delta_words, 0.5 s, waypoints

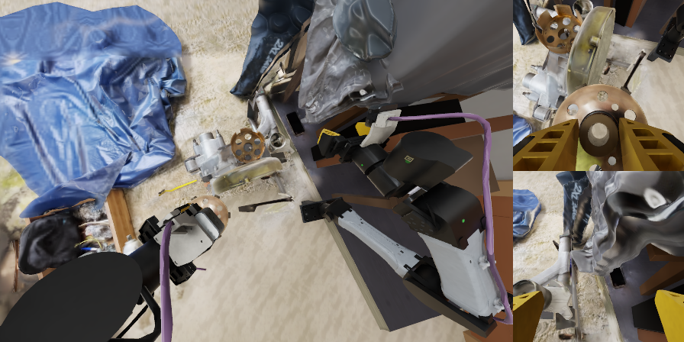R 261 347 148, -17 54 83, 98 -1 21, 93. L -78 300 -67, 45 80 39, 65 0 -76, 31. Camera 855, 9 99 10, 100 -9 0

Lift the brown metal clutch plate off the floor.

R right 0 L right 55 down 142 near 119 ccw 6 tipright 3 close 31
